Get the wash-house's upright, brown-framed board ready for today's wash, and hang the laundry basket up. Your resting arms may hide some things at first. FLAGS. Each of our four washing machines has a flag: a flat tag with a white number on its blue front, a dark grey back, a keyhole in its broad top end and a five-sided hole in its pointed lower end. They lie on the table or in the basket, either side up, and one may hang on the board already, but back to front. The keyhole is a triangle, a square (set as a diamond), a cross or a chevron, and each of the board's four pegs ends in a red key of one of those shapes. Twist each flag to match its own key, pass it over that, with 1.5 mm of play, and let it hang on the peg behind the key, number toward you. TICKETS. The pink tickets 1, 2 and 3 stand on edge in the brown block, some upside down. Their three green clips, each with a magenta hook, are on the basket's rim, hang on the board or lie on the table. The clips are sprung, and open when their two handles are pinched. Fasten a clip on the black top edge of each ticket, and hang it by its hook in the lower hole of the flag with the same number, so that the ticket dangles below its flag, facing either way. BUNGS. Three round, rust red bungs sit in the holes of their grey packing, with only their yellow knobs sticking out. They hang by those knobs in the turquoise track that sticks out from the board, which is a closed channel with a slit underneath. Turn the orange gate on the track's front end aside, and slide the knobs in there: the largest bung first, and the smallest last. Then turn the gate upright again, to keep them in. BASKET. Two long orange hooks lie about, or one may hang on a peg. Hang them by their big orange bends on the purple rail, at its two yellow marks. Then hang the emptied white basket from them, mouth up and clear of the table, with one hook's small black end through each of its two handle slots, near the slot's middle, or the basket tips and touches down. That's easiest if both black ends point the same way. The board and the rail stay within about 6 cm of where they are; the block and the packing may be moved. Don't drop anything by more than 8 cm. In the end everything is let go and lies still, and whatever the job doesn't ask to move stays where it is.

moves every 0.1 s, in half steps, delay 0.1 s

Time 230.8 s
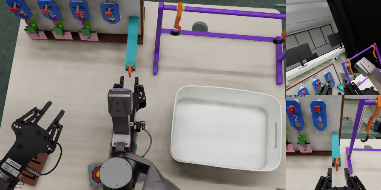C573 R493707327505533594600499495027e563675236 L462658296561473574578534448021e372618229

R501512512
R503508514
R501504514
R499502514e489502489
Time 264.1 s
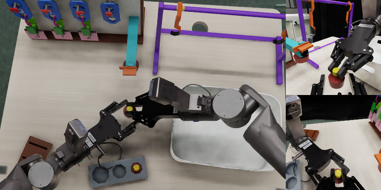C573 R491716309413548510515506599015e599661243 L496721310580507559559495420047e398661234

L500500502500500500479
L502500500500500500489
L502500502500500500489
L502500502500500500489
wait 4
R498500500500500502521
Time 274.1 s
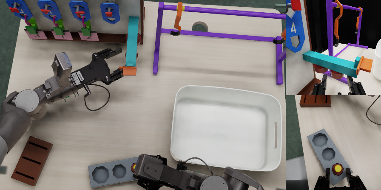C573 R498734274434571525535500594035e607660219 L490719345589501545545499411044e413664258

R490504505 L487502491
R490504505 L492502492
R488506505 L496502494
R490504505 L498502496
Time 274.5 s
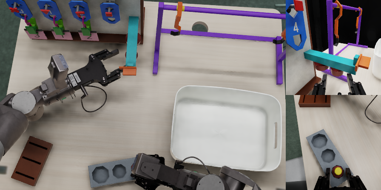C573 R496735274434571525535500594035e606661219 L488719344589501545545499411044e412663257

R494500502500500502473 L498502496
R496498502500500502473 L498502496
R498498500500500500483 L498502496
R498498500500500500493
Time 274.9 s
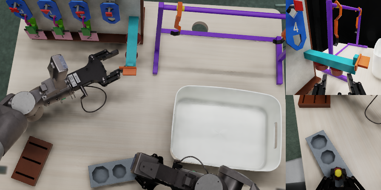C573 R496736275433570525535500594015e605662219 L488719344589501545545499411044e412663257

R498498500500500500493
R498498500500500500493
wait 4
R500488502
R500474502
R500466502
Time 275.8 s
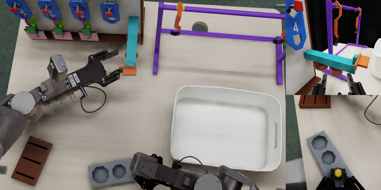C573 R495734275434571525535500594015e605661219 L488719344589501545545499411044e411663257

R502468502
R509462518506512504490 L501502480498500502500
R514458535510524505490 L500504458500498504500
R516466539504530506490 L499504444
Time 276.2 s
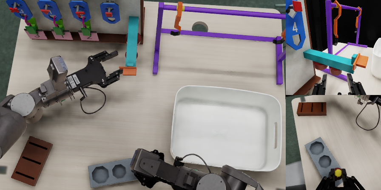C573 R496726278434568531541497591015e607660218 L488719342589502546546500411044e409663255

R517474543498532508490 L501504442498502502500
R515478549495534510490 L499502444
R513482551495534510490 L497502444500500502500
R511484555494534508490 L497504444
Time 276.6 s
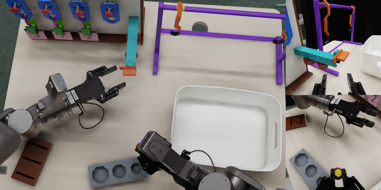C573 R499721288440565546561501579015e604662213 L487719331589503546546501411044e402661248

R509488558494532508490 L499504444500500502500
R504490562496532508490 L499504444
R502494562494532506490 L499502444500500502500
R498496534496518504490 L500502466e488496473
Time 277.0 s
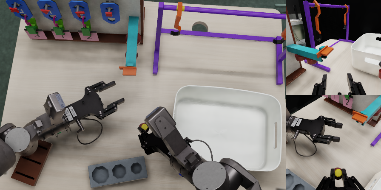C573 R501718300448564557578507562015e597667211 L486720321589504546546502411044e397659243

R492496531498512502490 L500502470e490498475
R492500537498514500490 L500500472500498502500
R488494539498514500490e448524505 L502500468
R493496522498508500490e466514500 L501498480
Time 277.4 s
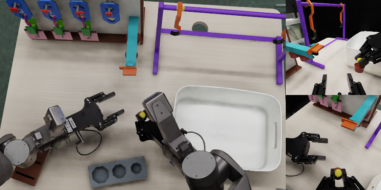C573 R500718307454565561584509554015e589671211 L487720314589506546546503411044e395658238

R489498517498506500490 L505500488
R491504515 L508502492500500502500
R487498517500504500490 L510502491
R491500513498504498490 L510502491
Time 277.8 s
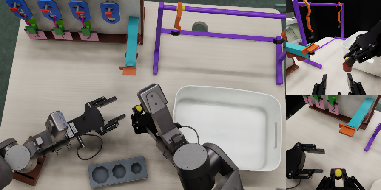C573 R498717311457565562586509550015e583673212 L487720312588507546546503411044e394658237

R489500511 L508502492500500502500
R491498511500504500490 L510502491
R493500510 L508500492
R490500509498502498490 L508502494
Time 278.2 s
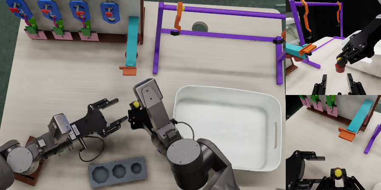C573 R496717313459566563587509548015e579675214 L489720310588507546546504411044e394658236

R494500506 L506502496
R496498504 L504502498
hold
hold
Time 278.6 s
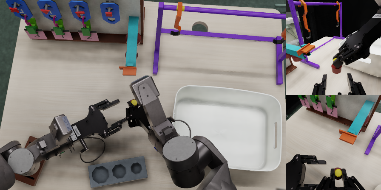C573 R495717314460567563588509547015e577675215 L489720310588507546546504411044e394658236

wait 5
L514502507502500502500
L525504515
L527500516
L521500515
L517502511
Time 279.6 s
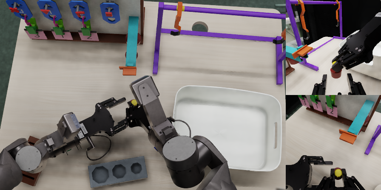C573 R495717314460567563588509547015e577675215 L494721312588508546546505411044e397660237

L515500511
L513500509
L511500509
L510500507
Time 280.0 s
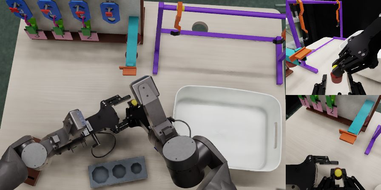C573 R495717314460567563588509547015e577675215 L497722313588508546546505411044e399661238

L512500507
L508500506
L504500504502500500470
L500500502502500500470
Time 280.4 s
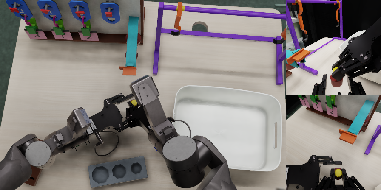C573 R495717314460567563588509547015e577675215 L498722314588508546546505411039e400662239

L500498502500500500480
L500498502500500500489
L500498500500500498489
L500498500500500498489
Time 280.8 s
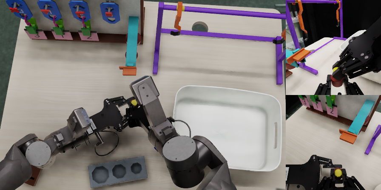C573 R495717314460567562588509547015e577675215 L498722314588508546546505411026e400662239

hold
hold
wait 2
R502500500500500500521
R502500500500500500521
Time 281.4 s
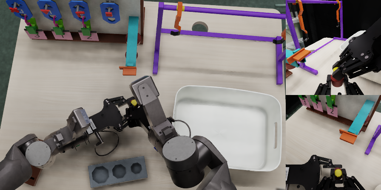C573 R495717314460567563588509547017e577675215 L498722314588507546546505411026e400663239

R502500500500500500516
R500500498
hold
hold
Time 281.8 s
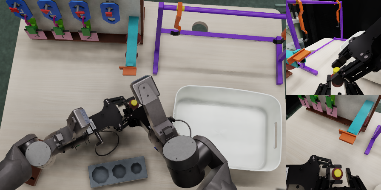C573 R495717314460567563588509547035e577675215 L498722314588507546546505411026e400663239

hold
R505490488
R513478477
R518472473
R518472473
R537476488 L495496516500502496490
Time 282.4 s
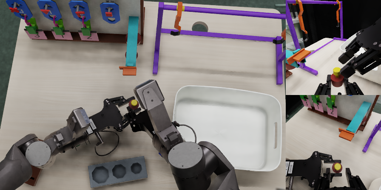C573 R497712310460567563588509547035e580674212 L498722314588507546546505411026e401663239

R552480503500504500500 L490492531497502490490
R541490510 L490494529500500494490
R530490506 L491496523502500496490
R530488504 L491492521502502494490
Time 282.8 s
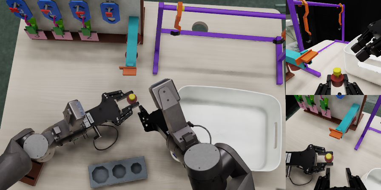C573 R505709310461567563588509546035e585672209 L497721318589503545545502411026e402663241

R535486508 L489492523502500494490
R526490504 L491492521
R514494501 L495496518
R504498500 L497498520
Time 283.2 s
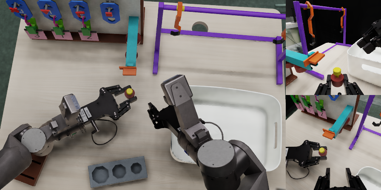C573 R510706311461566564589509546035e588671209 L496719322590500545545501410026e404664243

L499500518
L499500518
L499500516
L499498516
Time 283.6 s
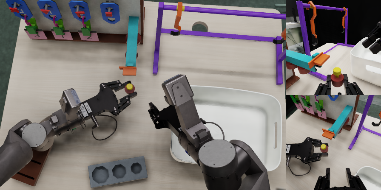C573 R511706311461567563589509546035e588671209 L496719325590500545545501410026e405664245

L499500514
L498500508
L498500504
hold
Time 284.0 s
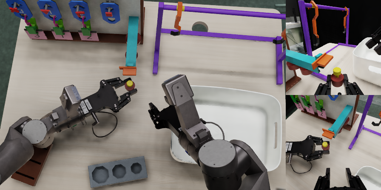C573 R511706311461567563589509546035e588671209 L496720327589500545545501411026e406665246

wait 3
L499498514502500496490
L500496526
L500498532504500498490
L500498528
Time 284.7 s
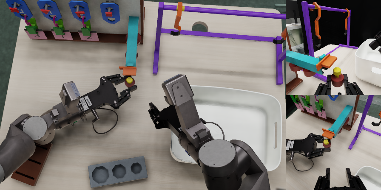C573 R511706311461567563589509546035e588671209 L496719330590498544544501410026e408665248

L499500520502500498490
L499498514
L501500512
L501500514
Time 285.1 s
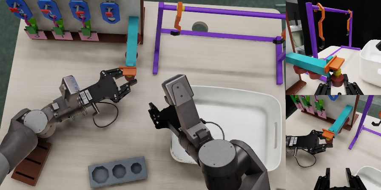C573 R511706311461567563589509546035e588671209 L496719333590496544544501410026e411666251

L501500514
L499500514
L499500514
L501498510
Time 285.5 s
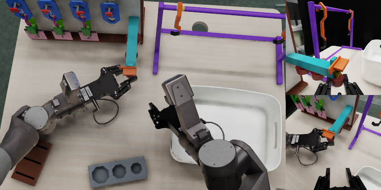C573 R511706311461567563589509546035e588671209 L496719336590496544544501410026e413666252

L500498506
L500498504
hold
hold
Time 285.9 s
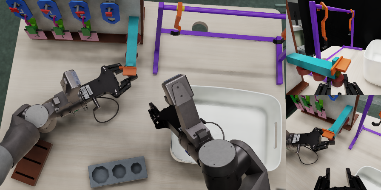C573 R511706311461567563589509546035e588671209 L496719336590496544544501410026e414666253

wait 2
L498498508
L499498512
L499498516
L499498518
L499500518
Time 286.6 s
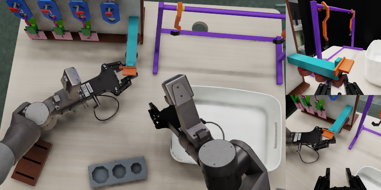C573 R511706311461567563589509546035e588671209 L497719338590496544544501410026e415667254

L499500516
L498500508500500500514
L498500502500500500513
L498500500500500500509
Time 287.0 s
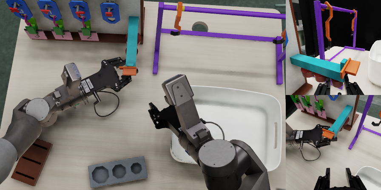C573 R511706311461567563589509546035e588671209 L497719340590496544544501410031e417667256

hold
L498502502
L498502502
L498502502
L498502502
L498502502
L498502502
L498502502
L498502502
L498502502
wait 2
L498502502
L498502502
L498502502
L498502502
L482502495
L465502488
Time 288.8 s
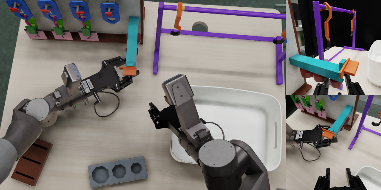C573 R511706311461567563589509546035e588671209 L496719340590496544544501410036e416666255

L457504480
L460506474
R515504487500494496496 L456506467499494516489
R529506474500484492500 L450508459498488530489
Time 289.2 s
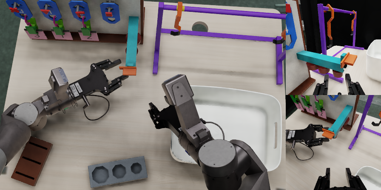C573 R511706311460567563588508546034e590670209 L488719338589498546546502411035e410664252

R538508470500482492500 L466490438494494532492
R540506472502482492500 L484476429492498531500
R540506468500482492500 L502460430494498530500e423432448
R540506468500484492500 L512460433494500532500e437434458
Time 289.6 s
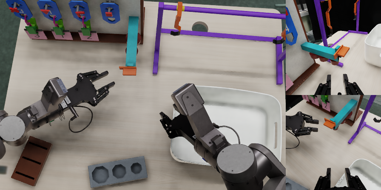C573 R518707305456569558582504557031e601663208 L481717329583520552551511415026e391653242

R540504470500484492500 L521454447500498532500
R538506468500484492500 L526458456506496534500
R538506468500484492500 L532466466510496533500
R538506466498484492500 L532474472512496531500
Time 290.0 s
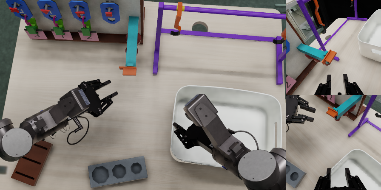C573 R525708299453571553575501566031e612653207 L484709321573540556550526417026e383643237

R540504468498484492500 L531480482516494529500
R540504468500484492500 L529484490518492527500
R540506468500484492500 L530490494519490525500
R538508466498484492500 L528494496519490525500
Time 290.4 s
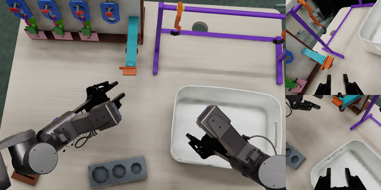C573 R532708293451574547567498574031e621642207 L488706320558547567547547426026e385646238

R538508466498482492500 L526498498519490525500
R538506466500482492500 L524500503521490523500
R540508466499482490500 L522504503523490523500
R538508464497482490500 L518510503523488523500e552552495
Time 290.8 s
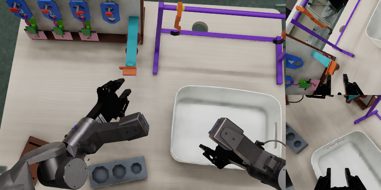C573 R540709287450576541558494581031e627628209 L491704322543544579543567440026e392655238

R538508466498482492500 L518512503521488523500e554548493
R538508466498480492500 L514516501521488523500
R540512464497478490500 L512514503523488523500
R538512466497478488500 L510518501521490521500
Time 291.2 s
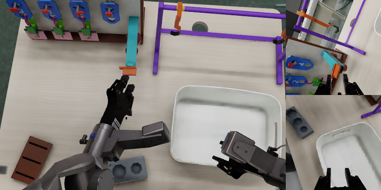C573 R547710281448579534546492588031e631614214 L493705325528533590535584458026e402664238

R525510477498486492500 L508516498513494513500
R519510481498486494500 L504514496513494513500
R519510479498484492500 L504510500517492515500
R519510481500486492500 L506516496513494513500
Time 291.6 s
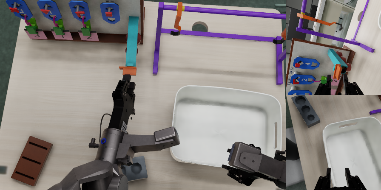C573 R552712277449582527535491593031e632607217 L494705326518523596527592473026e410669237

R513510483500486494500 L502514496515494513500
R511512485498484494500 L500512496515494515500
R509510489498486494500 L502514494513494513500
R506504494500492496500 L502510494511496509500e523512479
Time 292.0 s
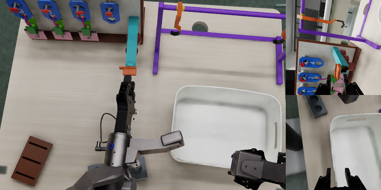C573 R555714274451585521524490597031e632606218 L494707326511513598520597485026e416672236

R502506496500488496500 L498512492513496511500e526512472
R500512496500484494500 L492514492517494513500
R498512502500486494500 L493516490517494513500
R496504502500494498500 L498512494506496508500
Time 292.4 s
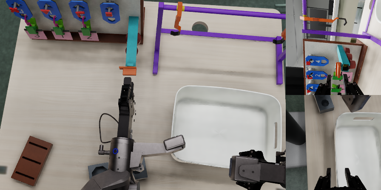C573 R555716272453587516514490598031e632609216 L493707326507501600512599498026e421674232

R496498504 L500508496
hold
L502502498
L500504498
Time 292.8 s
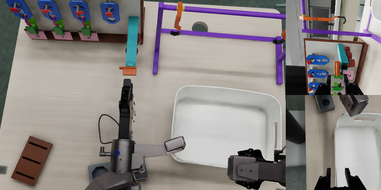C573 R555716273453587516513490599031e632612215 L493708325506500600510600499026e423675232

L500504496
L502502498
L502500498
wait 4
L503502514
L504504526500498498500
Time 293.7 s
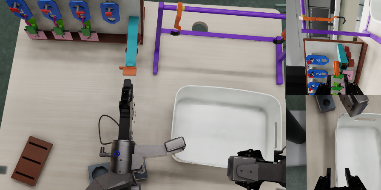C573 R555716273453587515513490599031e632612215 L493708325506501600510600499026e423675232

L504502526
L501500524
L499500522
L499498520
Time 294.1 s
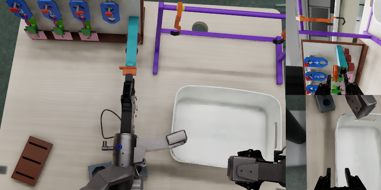C573 R555716273453587515513490599031e632612215 L494709329505501600510599499026e425676234

L499498518
L499500516e508502496
L499500516e508502496
L497502514
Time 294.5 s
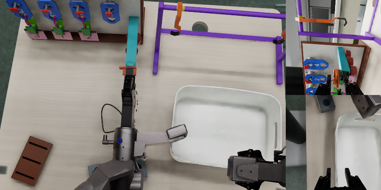C573 R555716273453587515513490599031e632612215 L494709333506500600510599499026e426676235

L497500512
L498498508502500498474
L498500504500500498474
L498500502500500500486
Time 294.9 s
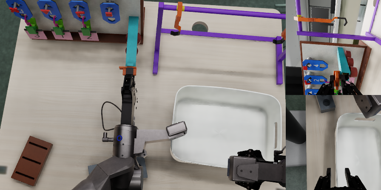C573 R555716273453587515513490599031e632612215 L494709334506500600511599499010e427676235

L498502502500500500494
L498502502500500500494
L498502502500500500494
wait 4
L498502502499498480494
L498502502498498458494
L498502502497500450494
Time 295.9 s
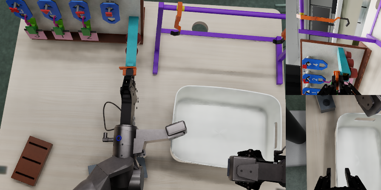C573 R555716273453587515513490599031e632612215 L494709334506499600521598499006e428676234

L498502502497500450494
L498502502495500452494
L498502502495498452494
L498502502497498450494
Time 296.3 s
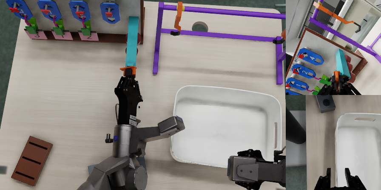C573 R555716273453587515513490599031e632612215 L494709334506499600555584497006e430677230

L498502502497498450494
L498502502497500452494
L498502502497500452494
L498502502495500452494
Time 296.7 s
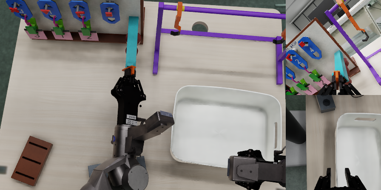C573 R555716273453587515513490599031e632612215 L494708334505499600581558496006e432677227

L498502502495500452494
L498502502497500452494e515502481
L498502502497500452494e515502483
L498504500497498452494
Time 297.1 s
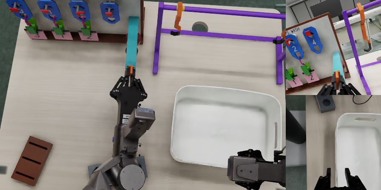C573 R555716273453587515513490599031e632612215 L494708334506499600597526495006e433677224

L500504502497498452494
L500504502496500474520
L500504502498500496520
L498498500500500500516
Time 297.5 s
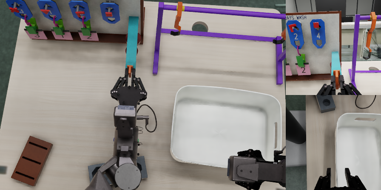C573 R555716273453587515513490599031e632612215 L494709334505500600600501495015e435678222

hold
hold
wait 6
R490514503500498502500 L499500484
R482524503 L498500470
